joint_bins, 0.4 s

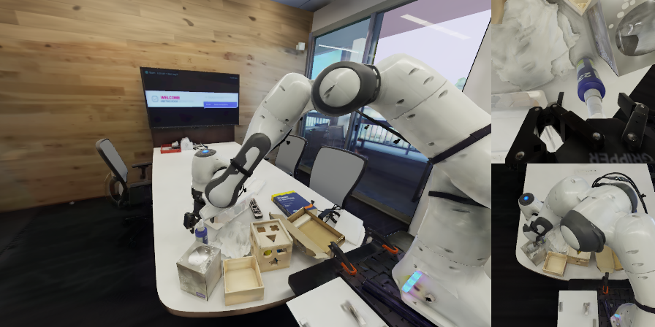R joints 40 50 3 -96 -18 154 36, 520 482 154, 17 4 -98, -34 94 -2, 88. Camera -106 577 656, 86 -39 -34, -41 -91 2

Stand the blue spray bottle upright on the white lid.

129 134 127 132 128 128 128 255
